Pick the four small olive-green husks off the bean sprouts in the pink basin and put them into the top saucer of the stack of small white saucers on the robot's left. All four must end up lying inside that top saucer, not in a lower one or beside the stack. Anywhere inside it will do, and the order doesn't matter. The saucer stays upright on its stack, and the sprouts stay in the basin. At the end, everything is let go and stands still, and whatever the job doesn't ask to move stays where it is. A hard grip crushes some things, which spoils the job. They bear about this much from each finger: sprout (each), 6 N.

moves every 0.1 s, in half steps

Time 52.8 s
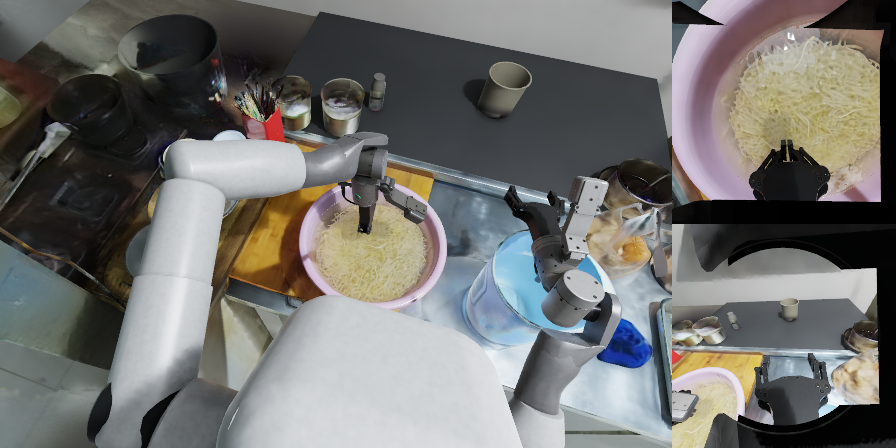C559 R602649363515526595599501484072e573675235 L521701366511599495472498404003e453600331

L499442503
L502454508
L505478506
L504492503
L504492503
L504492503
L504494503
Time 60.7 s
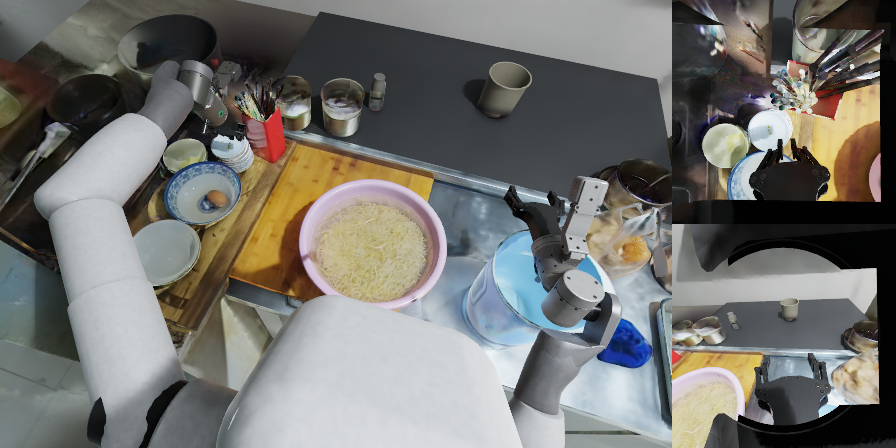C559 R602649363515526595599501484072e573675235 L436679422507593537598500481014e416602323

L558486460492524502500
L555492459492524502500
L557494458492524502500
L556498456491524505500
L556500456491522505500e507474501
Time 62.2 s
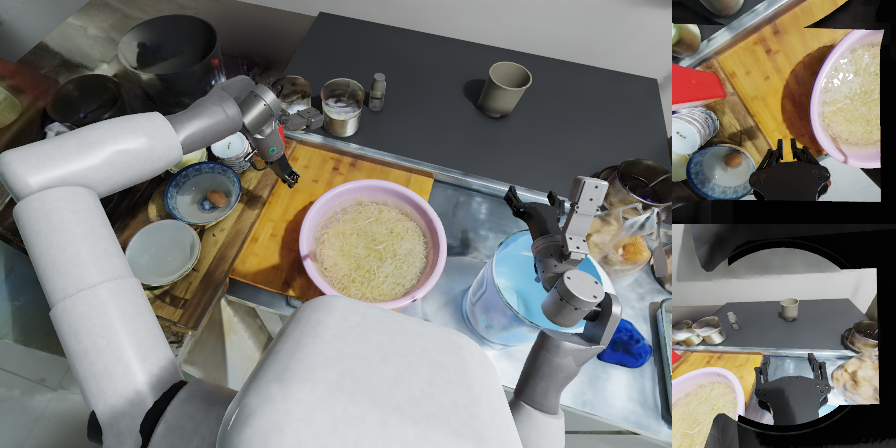C559 R602649363515526595599501484072e573675235 L472677385514598513575499433014e415589320

L535500435493518504500
L532500435494516505500e509474495
L531500437496516504500e511470495
L530500435497518504500
L530502435496516504500
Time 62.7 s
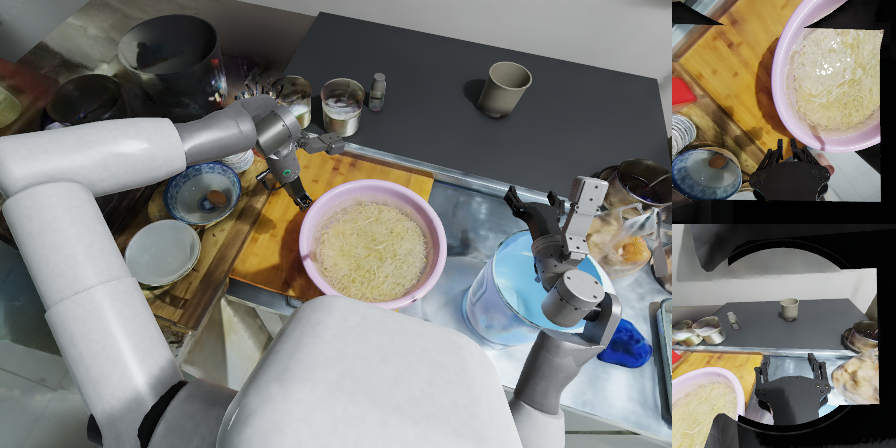C559 R602649363515526595599501484072e573675235 L480677369513599507564497423014e416584318

L533506436496516504500
L533510436496516506500
L530512435496516504500
L529518438496516504500
L527526439496514504500
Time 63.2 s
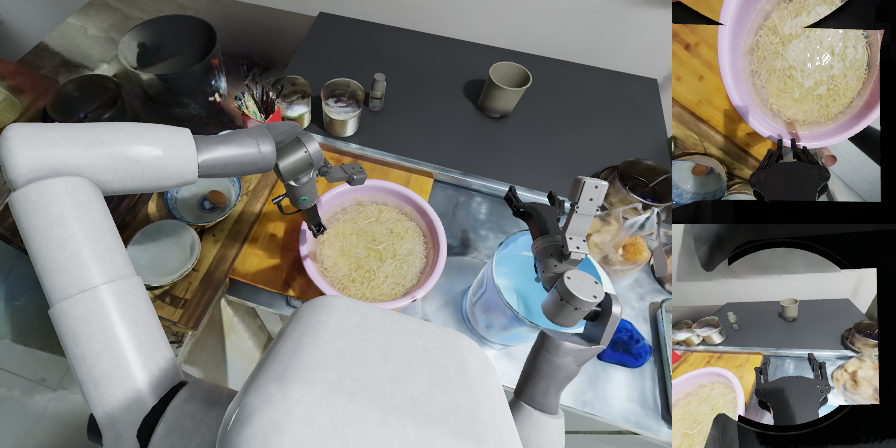C559 R602649363515526595599501484072e573675235 L489680352510600501553496415014e420581319

L526530440496514506500
L519540453498512505500
L514544466497510504500
L508542471497506504500
L508534476496504502500
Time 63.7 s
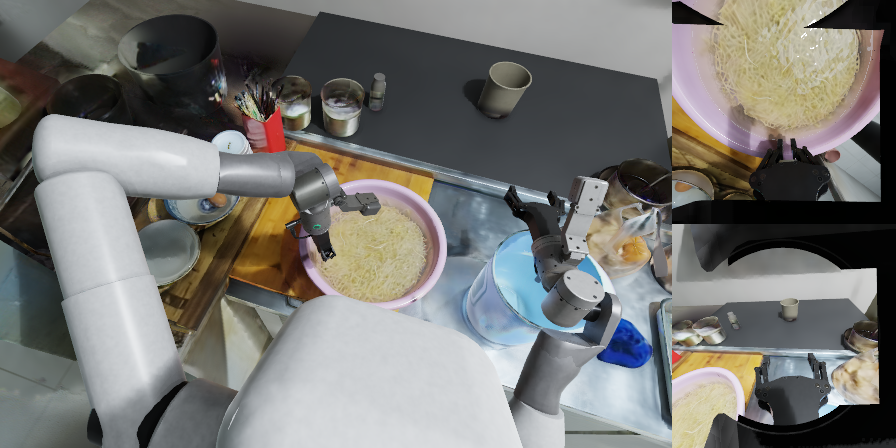C559 R602649363515526595599501484072e573675235 L494689343507600499546496412014e425583322

L504524482
L502522490498502501500
L499520494
L498520496
L498518496
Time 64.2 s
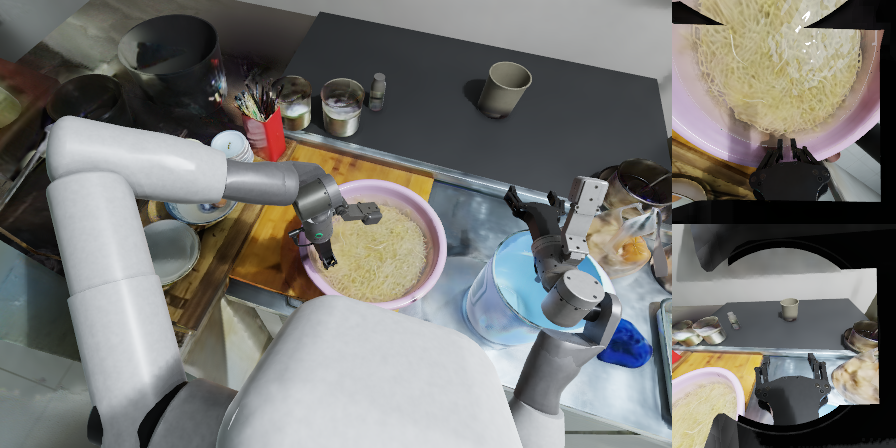C559 R602649363515526595599501484072e573675235 L495693340507600498545495411014e427585324

L499518498
L497518499501502502500e499520507
L498514501e498520505
L499508498
hold
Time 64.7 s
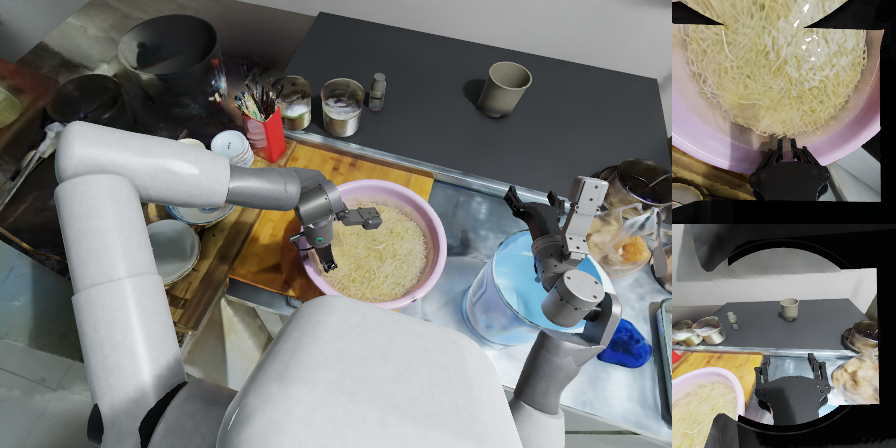C559 R602649363515526595599501484072e573675235 L495696340507600498544495411014e427588325

hold
hold
L501514502
L504526503499500503500
L503530501
L503528501
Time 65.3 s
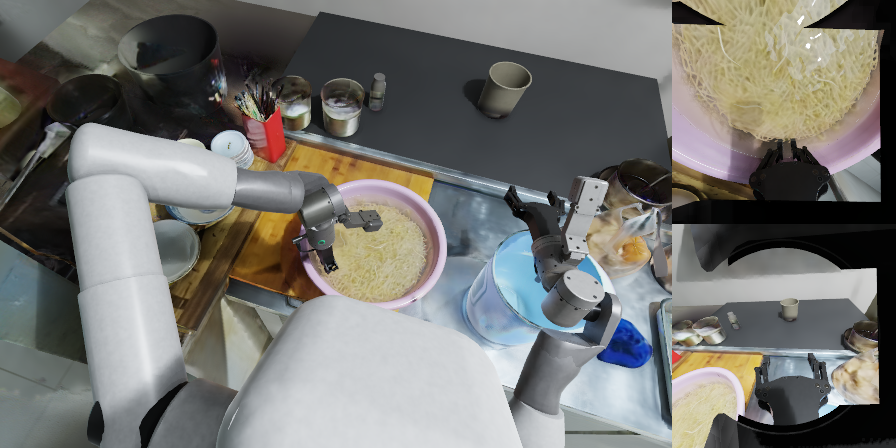C559 R602649363515526595599501484072e573675235 L495700341506600498545496411014e429589326

L499522498
L499518498
L499514498
L499514498e497518504
L499510498500500500491e496516502
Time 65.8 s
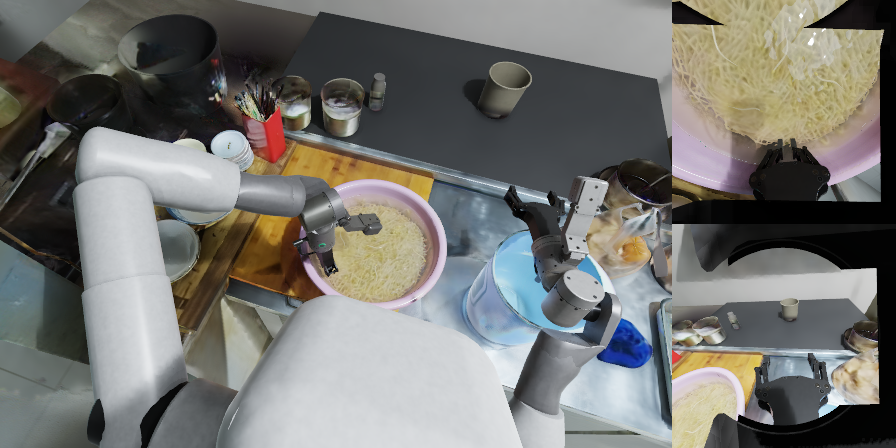C559 R602649363515526595599501484072e573675235 L495703341506600498544496410013e429592327

L499508498500500500491
L499506498498500501495
L500506496
L500506496
L499506494
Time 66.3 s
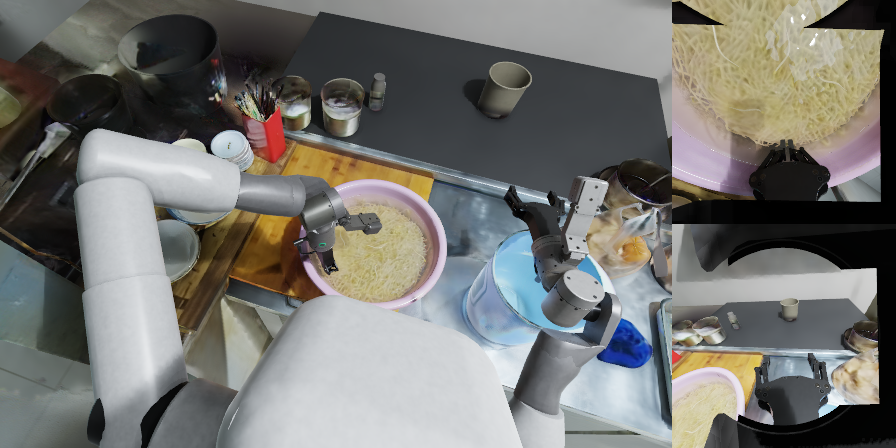C559 R602649363515526595599501484072e573675235 L495703341506600498545496411005e429593327

L499496494
L500486496
L500464496
L499446498
L501460502
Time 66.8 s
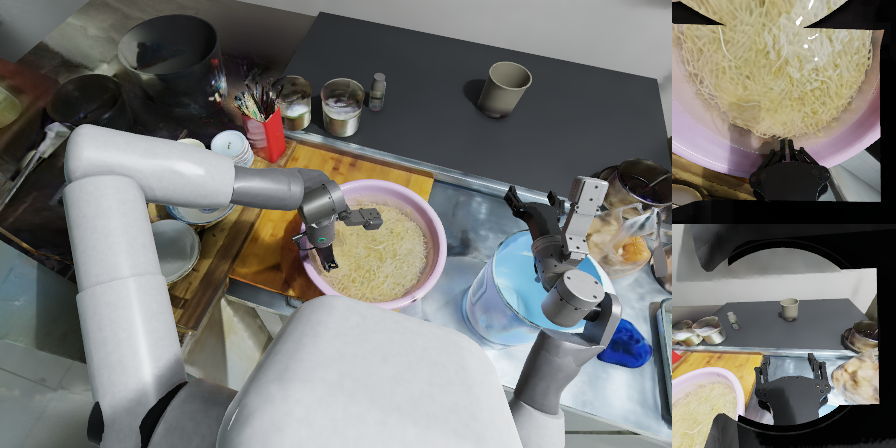C559 R602649363515526595599501484072e573675235 L495698340505600497545495411005e428590326

L501484502
hold
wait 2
L497470504500498500500
L495442512
L483428542504492496500
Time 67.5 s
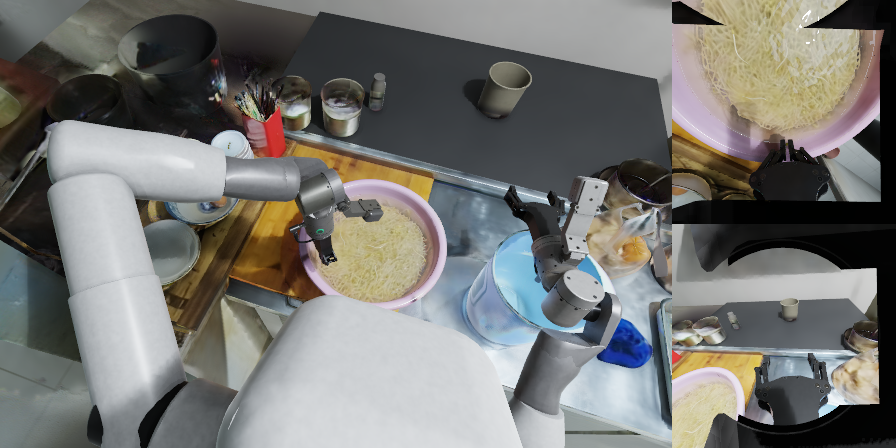C559 R602649363515526595599501484072e573675235 L494689342505600497546495411005e425586323

L475428562505486493500
L467446573506482495500e470478480
L471464571506484495500e481484485
L469478563505486497500
L467486564505484497500
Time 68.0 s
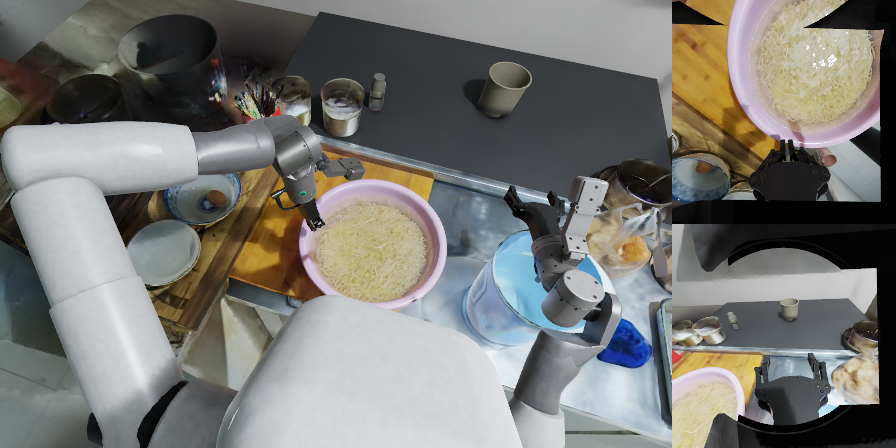C559 R602649363515526595599501484072e573675235 L487679356509600502555496417005e419582319

L466490566504484496500
L466494562504484496500
L468496561504484496500
L468498565504484496500e501502502
L467500564504484496500e504502503
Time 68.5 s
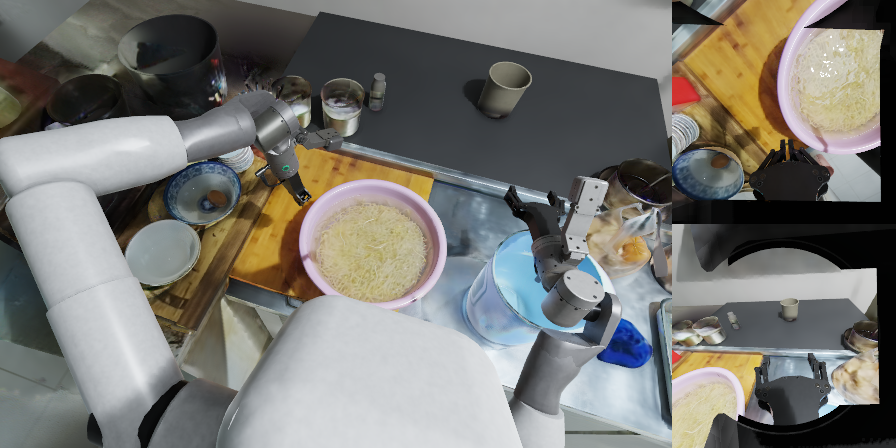C559 R602649363515526595599501484072e573675235 L479677371513599507566497425005e416584319

L463500564505484497500
L464500565505482497500
L462504562505482497500
L461504560505482497500
L459504561505482497500
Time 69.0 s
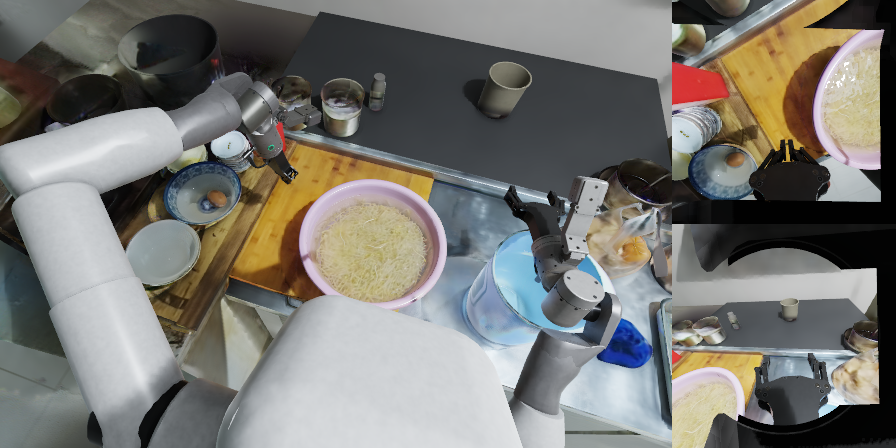C559 R602649363515526595599501484072e573675235 L470677388514598515577499436005e416586320

L458504559505482497500
L455504557505480497500
L452502556505480497500
L453502553505480497500
L449504550506478499500
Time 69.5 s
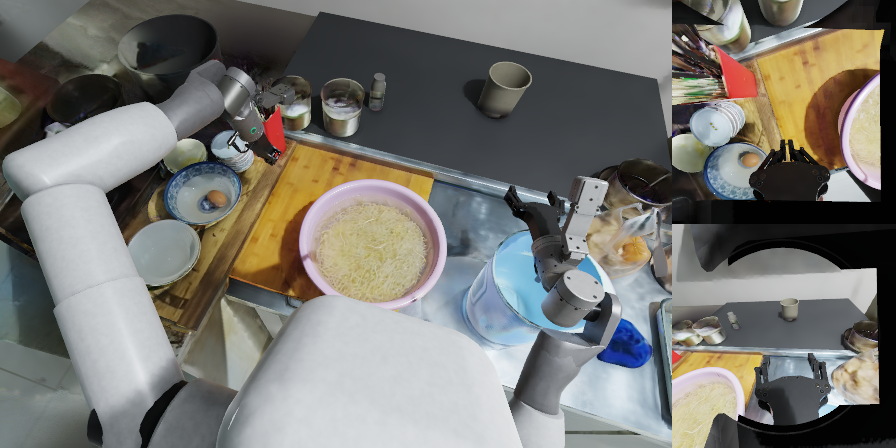C559 R602649363515526595599501484072e573675235 L459677402513597522587499450005e416589321

L444504549508476498500
L444504544506478499500e492522502
L438504541505476497500e487524500
L436504537507474496500
L442504532508478498500
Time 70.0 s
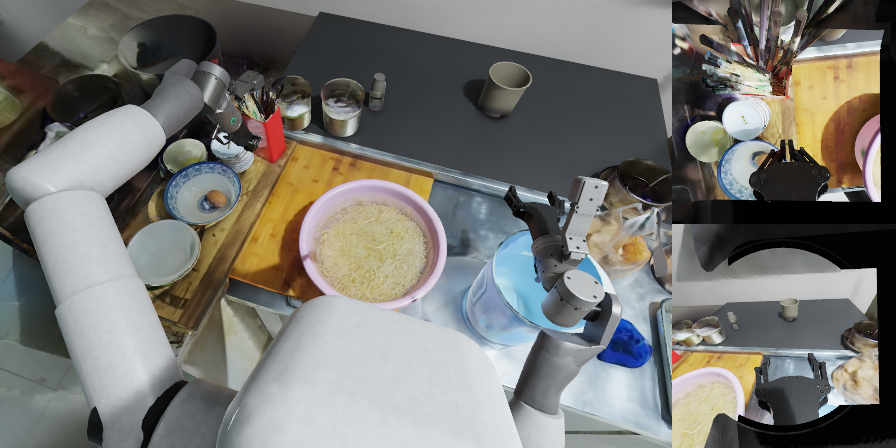C559 R602649363515526595599501484072e573675235 L444677412510595530595500469005e415594321

L444508531506478499500
L440512532508476498500
L439514531506476499500
L451522527506480499500
L462526526506486499500
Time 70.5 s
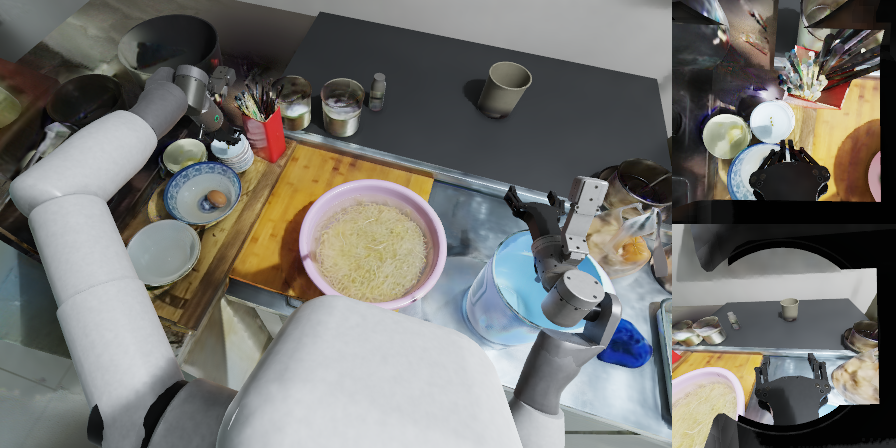C559 R602649363515526595599501484072e573675235 L431680419505593537599500487005e414597321

L470526520504490500500
L476522519503490501500
L485516514502492499500
L490516512
L493514508
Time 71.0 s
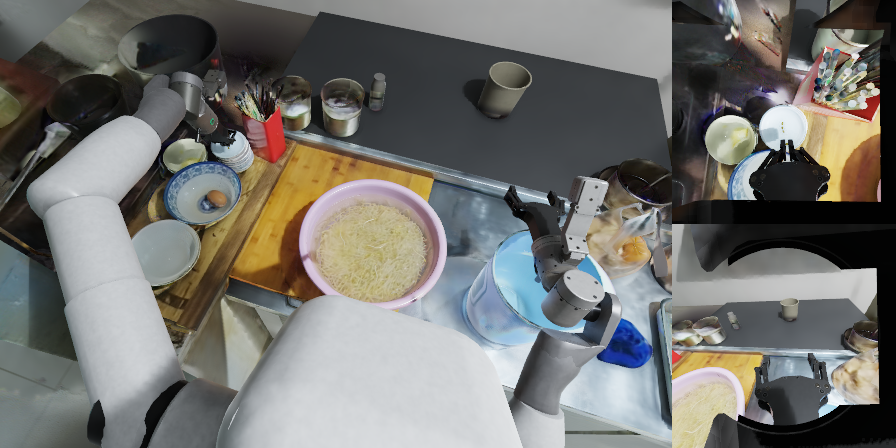C559 R602649363515526595599501484072e573675235 L426685423504592539600499493005e416601323

L495516507501498502500
L495514507
L497516508
L497514508503498501500
L496510504e498512501
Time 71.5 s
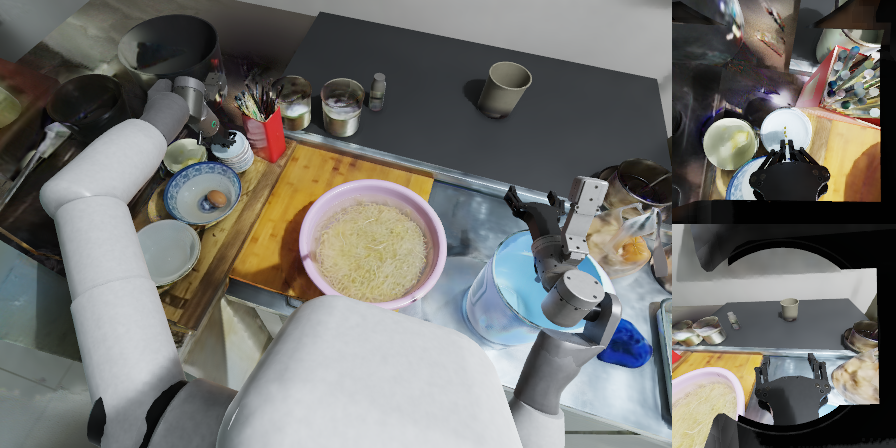C559 R602649363515526595599501484072e573675235 L425688424502592539600500494005e417602324

L498506501500500500510
L502504499499500498510
L500502500500500500508
hold
hold
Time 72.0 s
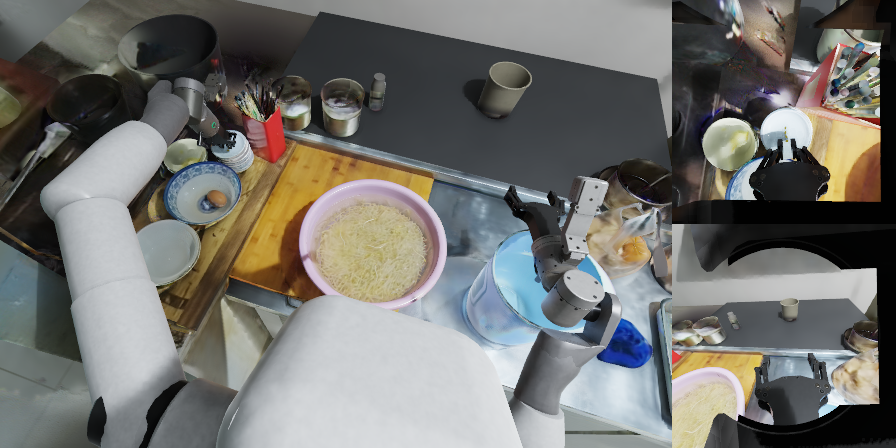C559 R602649363515526595599501484072e573675235 L425689424502592540600500494014e417603323

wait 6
L503480496
L508462494
L521438489499504498540
L532430484499506498540
L544430480499508498540
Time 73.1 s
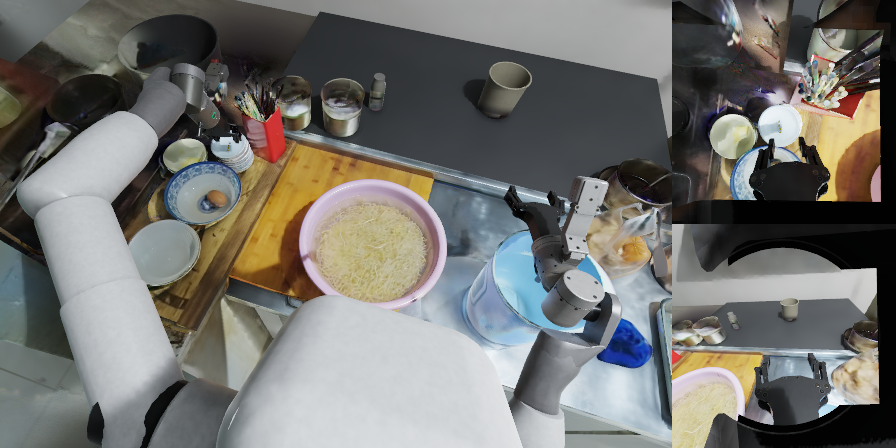C559 R602649363515526595599501484072e573675235 L430678421503592538600501492050e414598321

L551436477497512499528
L548450480496512500516
L541462484497510499507
L525480492
L512490496
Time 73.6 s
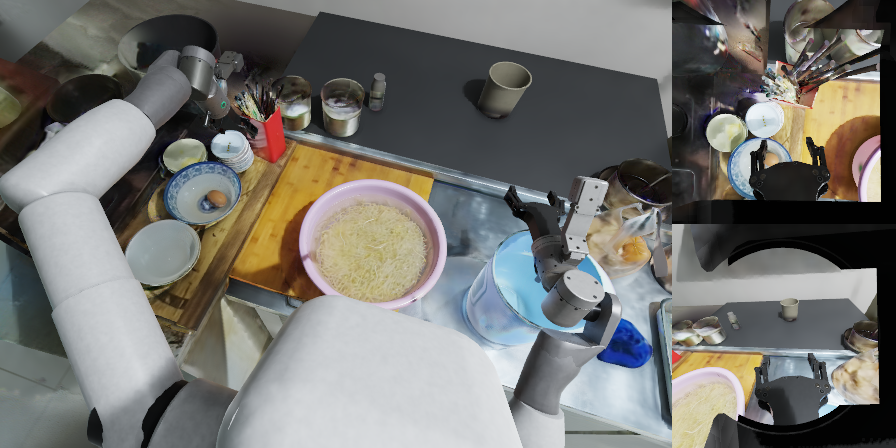C559 R602649363515526595599501484072e573675235 L439669417506593536599500484072e413593320

hold
hold
hold
hold
hold
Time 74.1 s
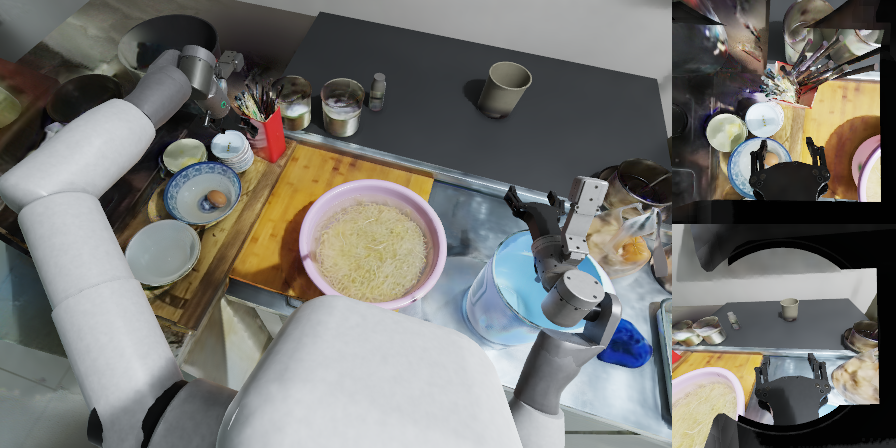C559 R602649363515526595599501484072e573675235 L439669417506593536599500484072e413593320

hold
hold
hold
hold
hold
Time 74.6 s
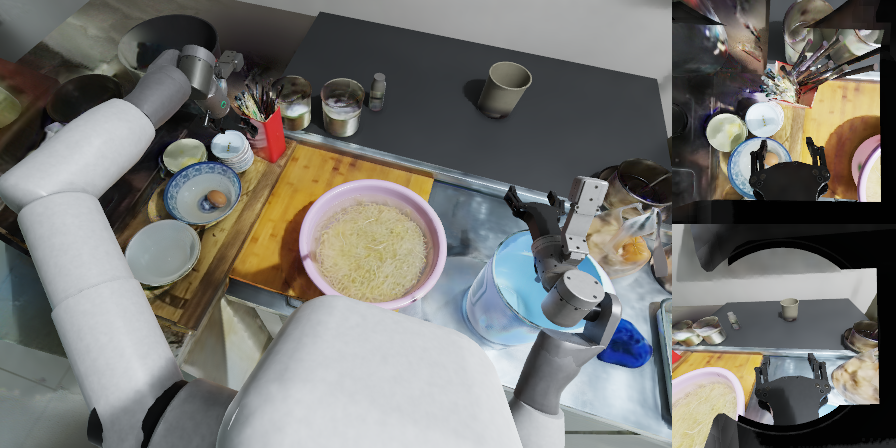C559 R602649363515526595599501484072e573675235 L439669417506593536599500484072e413593320

hold
hold
hold
hold
hold
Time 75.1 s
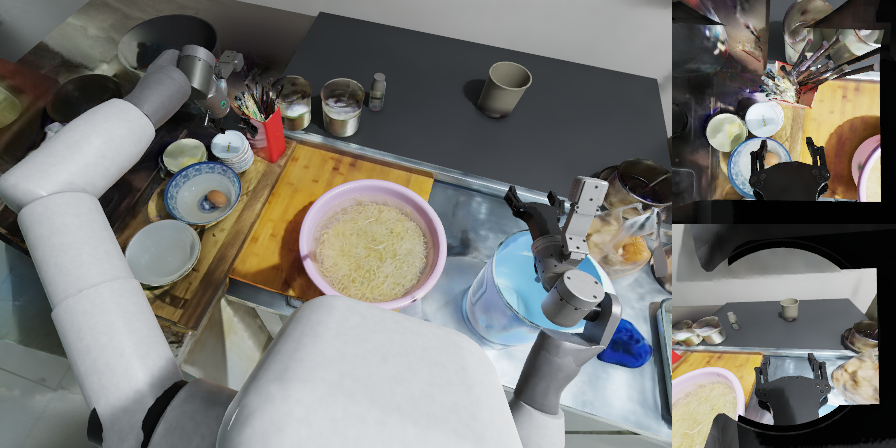C559 R602649363515526595599501484072e573675235 L439669417506593536599500484072e413593320

done
